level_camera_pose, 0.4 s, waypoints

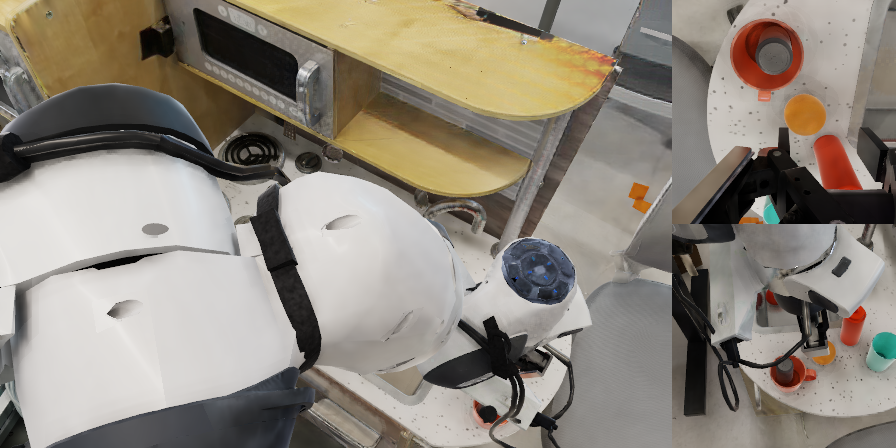R 221 806 340, 9 98 16, -83 -2 56, 54. Camera 896, 0 82 58, 100 0 0
R555701335509598516417498556054

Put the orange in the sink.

R559719338510598515418500557055
